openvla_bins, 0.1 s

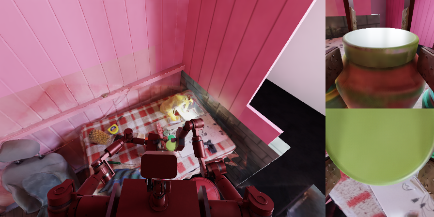R 97 270 1179, -21 60 77, 7 -78 62, 72. L 24 273 1195, 99 14 0, -11 78 -62, 70. Camera 1224, 0 -63 -78

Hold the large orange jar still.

129 128 128 128 129 129 226 128 129 129 129 127 128 230
